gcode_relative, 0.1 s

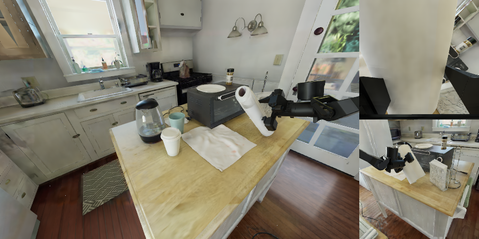R 504 -152 152, 96 -1 -30, 19 -75 63, 83. Camera 312 471 419, 70 -53 -48, -63 -77 -7

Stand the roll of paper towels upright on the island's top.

G91 G1 X2.7 Y-3.4 Z3.0 A3.2 B-1.8 C-1.3 S69.3
